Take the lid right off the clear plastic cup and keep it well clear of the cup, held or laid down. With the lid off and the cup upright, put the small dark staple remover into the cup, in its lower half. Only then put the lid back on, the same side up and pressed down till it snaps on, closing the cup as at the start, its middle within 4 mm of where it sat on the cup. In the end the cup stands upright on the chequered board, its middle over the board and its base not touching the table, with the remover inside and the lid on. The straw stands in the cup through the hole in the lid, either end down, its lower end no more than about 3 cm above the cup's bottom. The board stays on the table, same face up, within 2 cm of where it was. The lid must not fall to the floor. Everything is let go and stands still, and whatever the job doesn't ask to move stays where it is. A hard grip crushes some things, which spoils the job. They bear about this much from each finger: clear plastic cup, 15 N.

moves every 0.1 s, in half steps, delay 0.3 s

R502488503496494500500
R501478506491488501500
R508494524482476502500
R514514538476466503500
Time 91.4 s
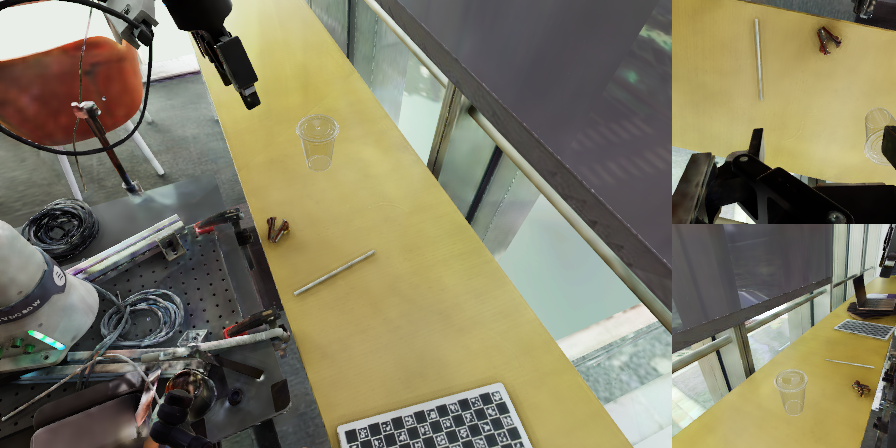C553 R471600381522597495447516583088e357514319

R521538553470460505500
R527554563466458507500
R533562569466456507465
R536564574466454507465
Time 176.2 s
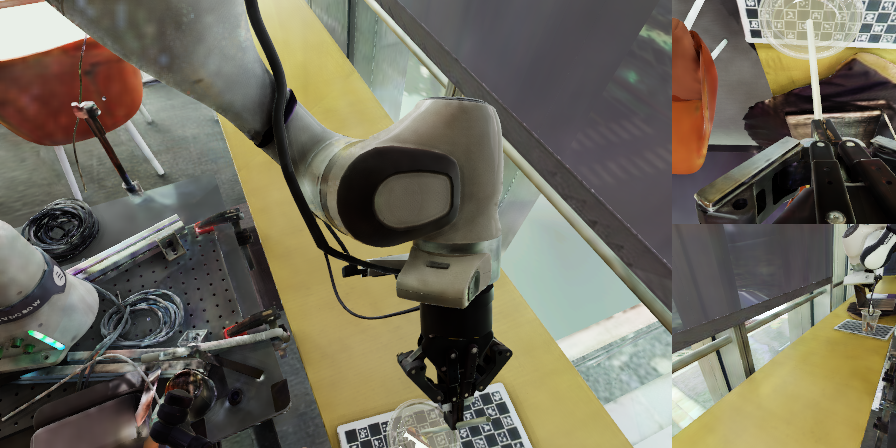C553 R540633277504577437597512521004e432527337

R496516500
R496516500
R496516500
R496514500
R498504501
R503494501
R503488501
R503488501
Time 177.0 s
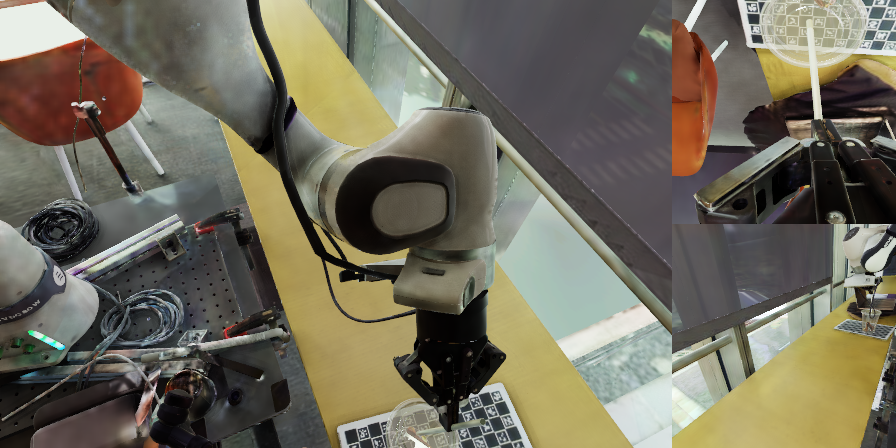C553 R539636277504578437597513522005e433528337

R503488501
R503488501
R500490500
R497494499
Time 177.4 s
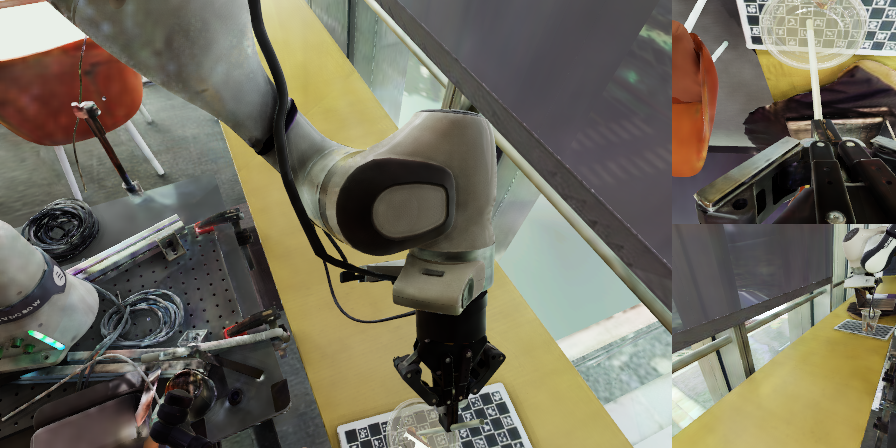C553 R539636278504578437597512521005e433528337

R496496500
R494498499
R494500499
R494500499
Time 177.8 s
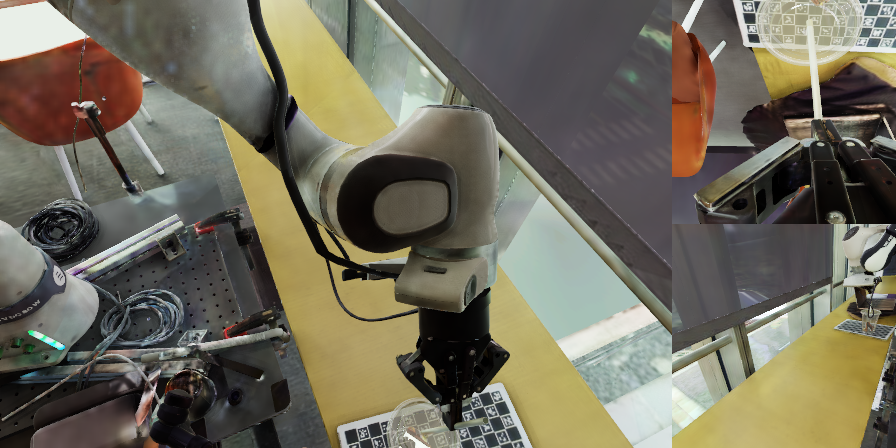C553 R540635278505578437597511521005e433528337

R494500499
R491516501
R490532504
R490548504
R493560507
R498568508
R503572508
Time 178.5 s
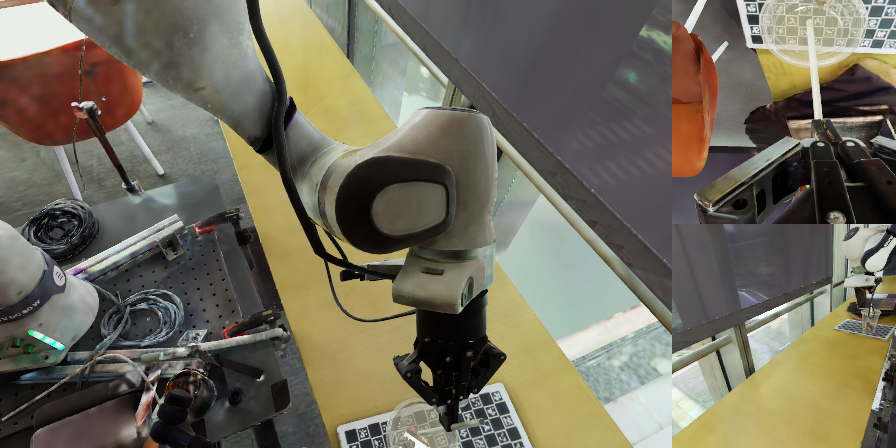C553 R539636278504578437597512521004e433528337

R504568507
R506562506
R508552505
R508538502
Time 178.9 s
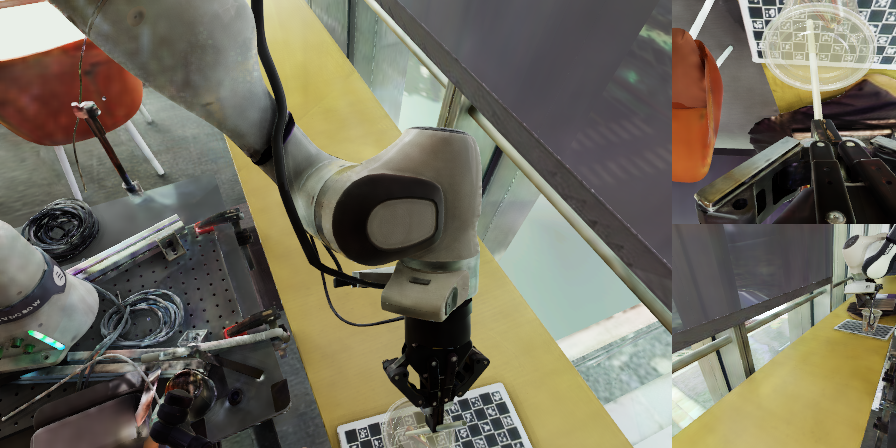C553 R536643279502577437597513520004e435530338

R508534502
R509532504
R509532504
R508534502
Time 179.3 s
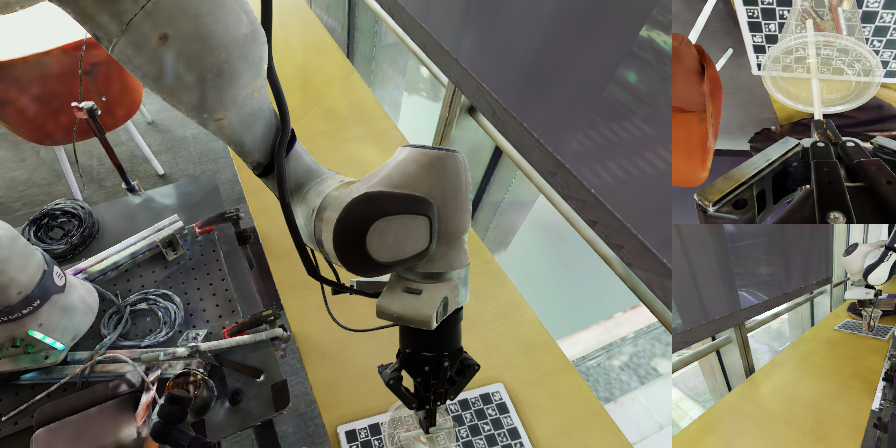C553 R536649279502577437597513520004e437532340

R508536502
R508534502
R508528502
R510522501
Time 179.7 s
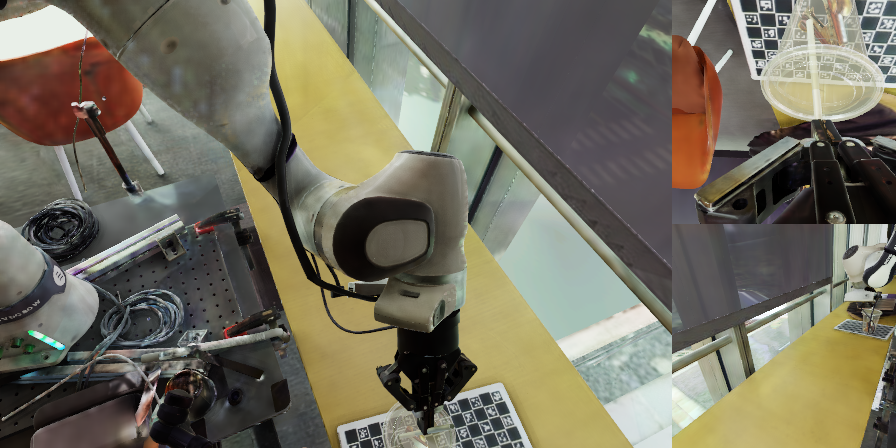C553 R535652279502577437597513520004e438533340

R510516501
R511514503
R511514503
R507514500
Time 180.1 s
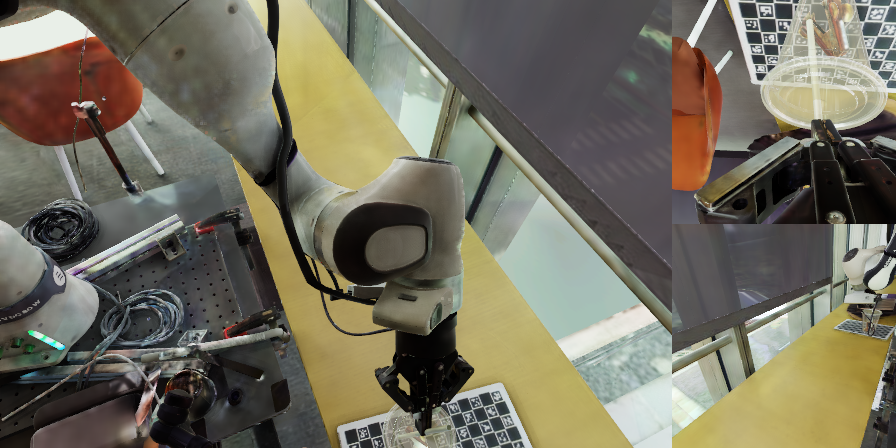C553 R535654279502577436597513520004e439534340

R506510499
R503506498
R502500496
R502496496
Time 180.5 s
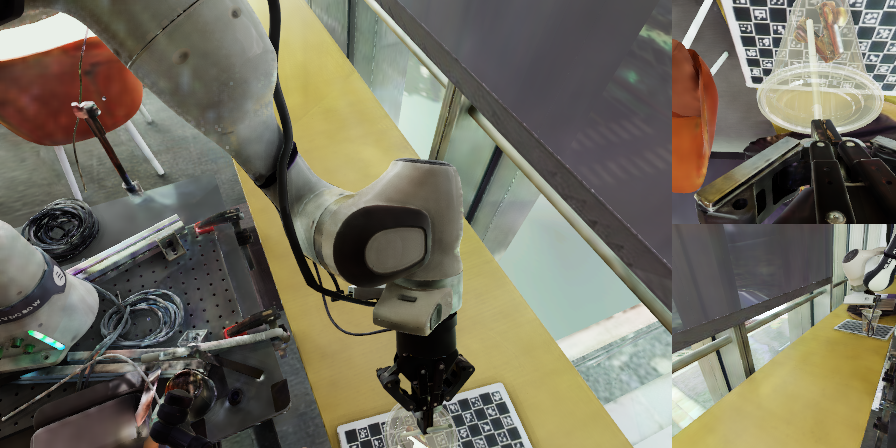C553 R536655280504578437597512521004e440535341

R503496498
R502496499
R502496499
R502496499
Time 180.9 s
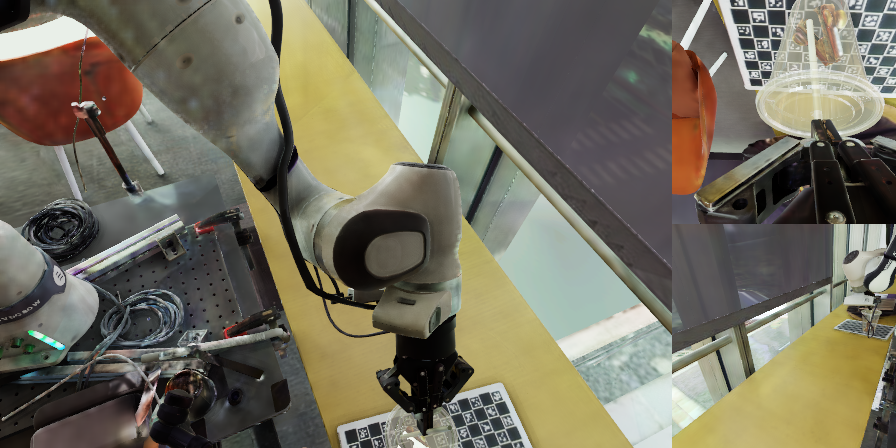C553 R536656280504578437597512521004e440535341

R502496499
R502496499
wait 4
R498500501500500500522
R498500501500500500522
R498500501500500500520
R498500501500500500511
hold
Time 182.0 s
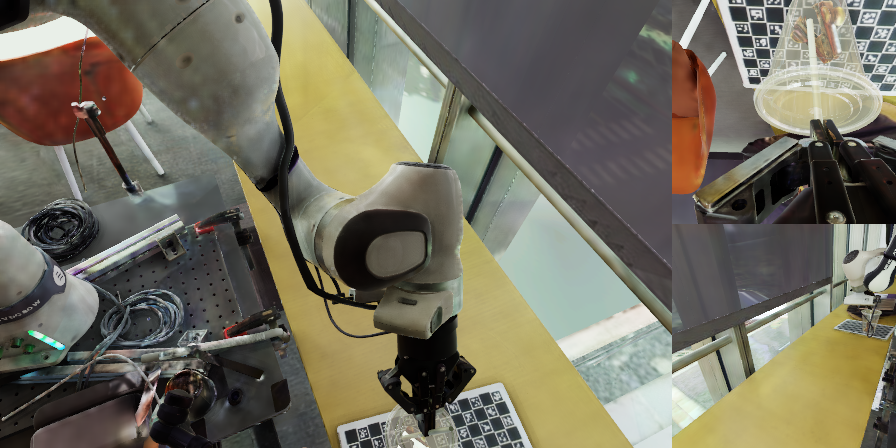C553 R537656279505578437597511521011e440535341

hold
hold
hold
hold
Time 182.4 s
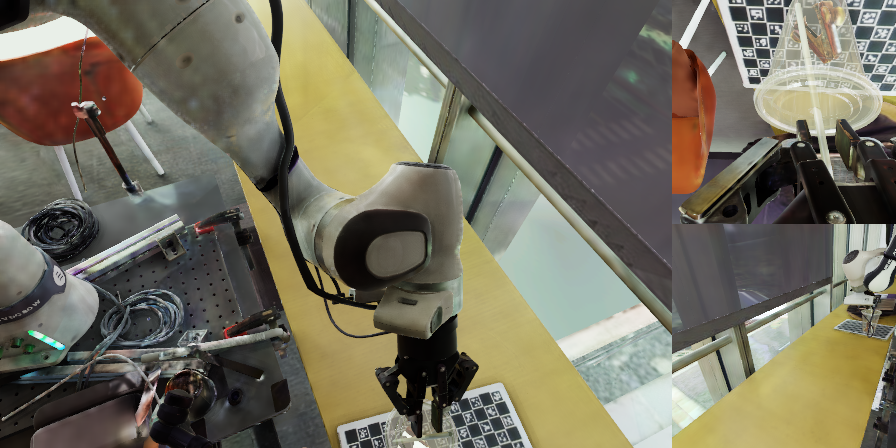C553 R537656279505577437597511521027e440535341

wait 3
R497482514
R496466528
R493442546
R488424557
R483400560
R477386559
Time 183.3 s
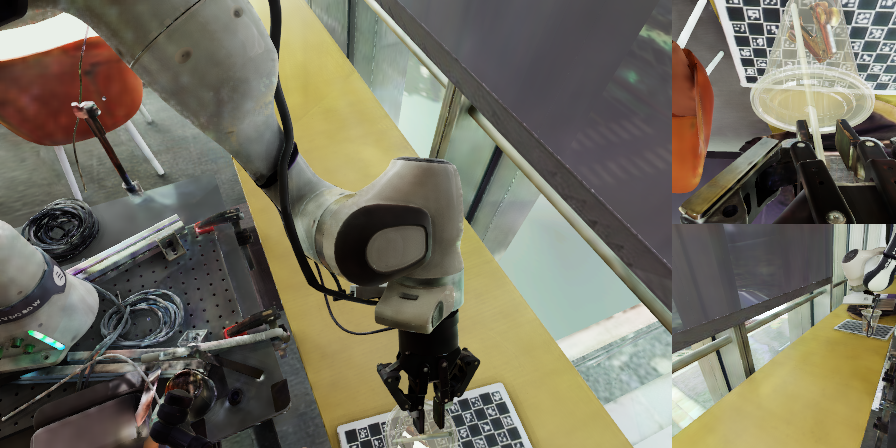C553 R538654281506577437597511522027e439534341

R477378554
R475376551
R478412533
R480450517501498506500
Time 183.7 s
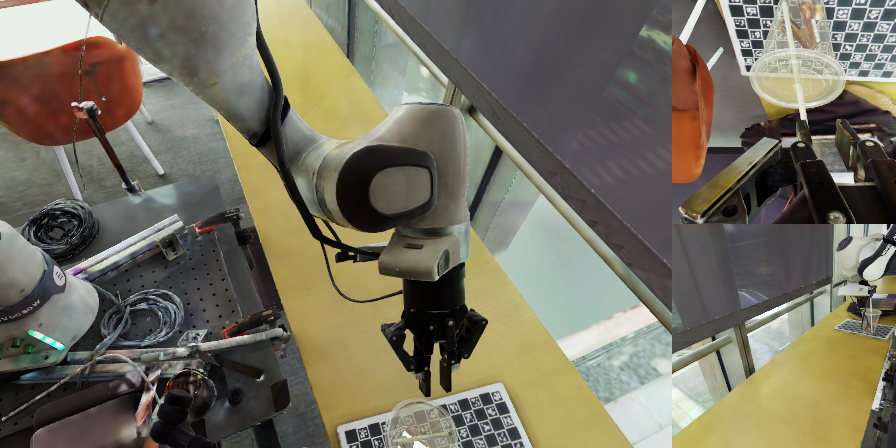C553 R538641290506577436597510521027e432529342

R483480503500498507500
R483498496500498507500
R485502498500498507500
R487500498500498507500
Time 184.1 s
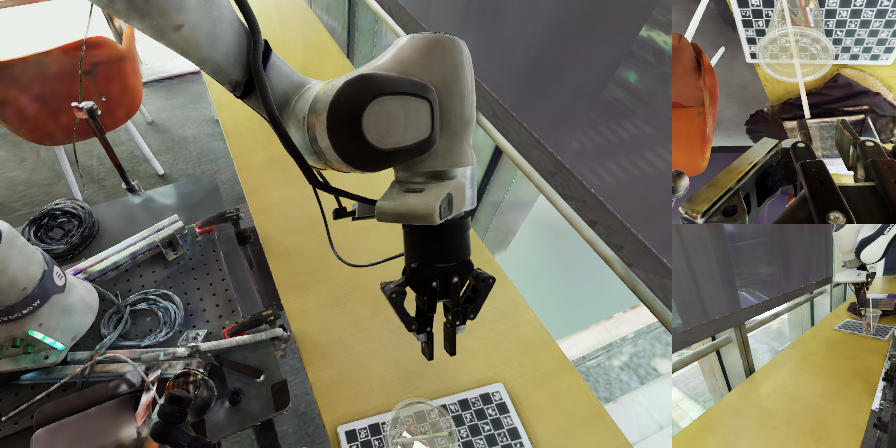C553 R537627296507577437598508520027e425523341

R490498499499498506500
R494496501
R497496502
R498496504
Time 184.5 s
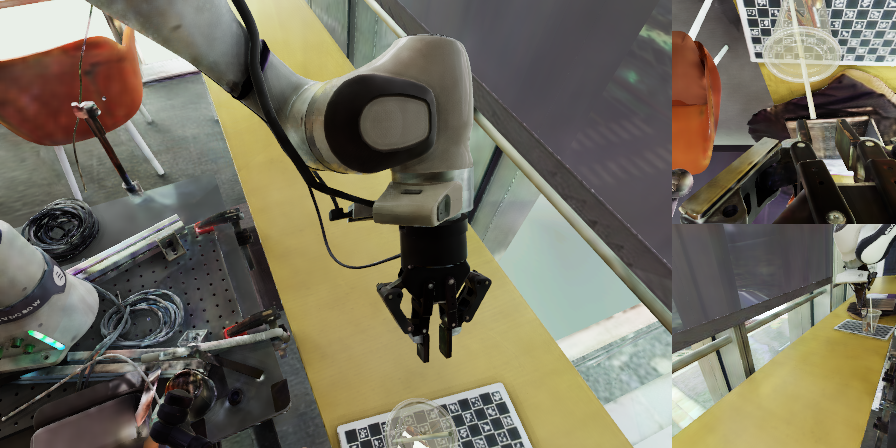C553 R536628295505577436597510521027e425523340

R499498503
hold
hold
hold
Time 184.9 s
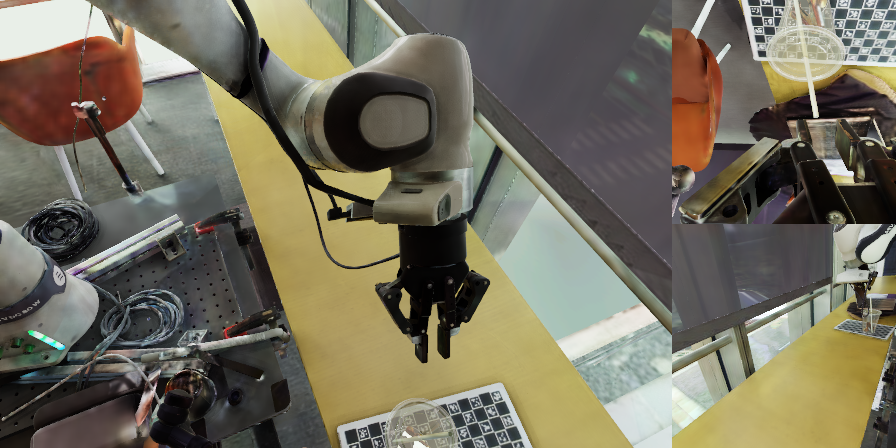C553 R535627295505577436597511521027e425523340

hold
hold
hold
hold
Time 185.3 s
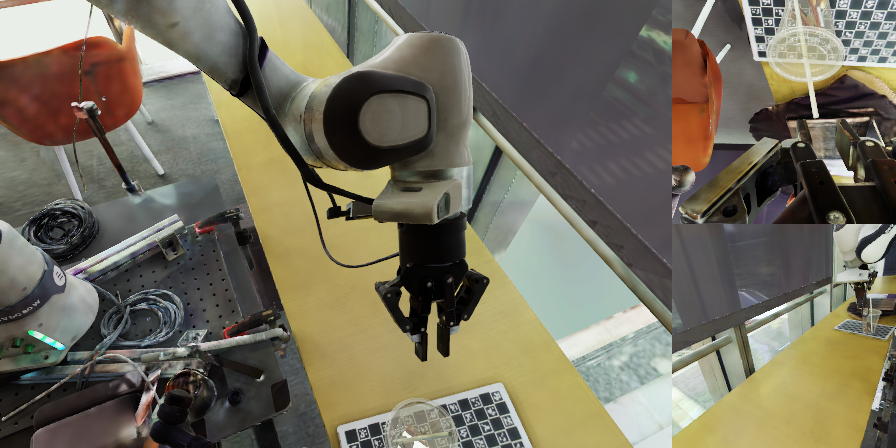C553 R535627295505577436597512521027e424522340

hold
hold
hold
hold
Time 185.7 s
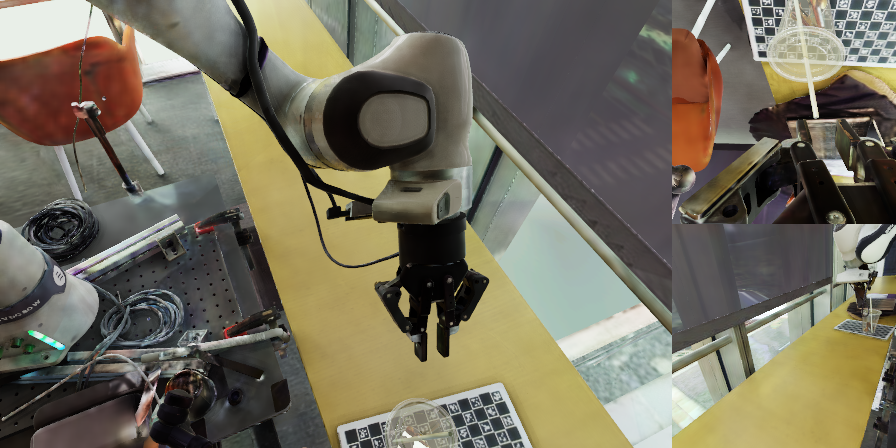C553 R535627295505577436597512521027e424522340

hold
hold
hold
hold
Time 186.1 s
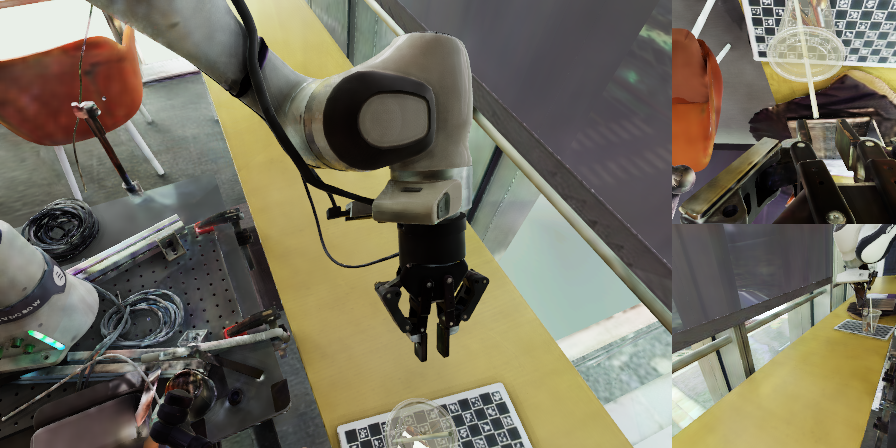C553 R535627295505577436597512521027e424522340

done
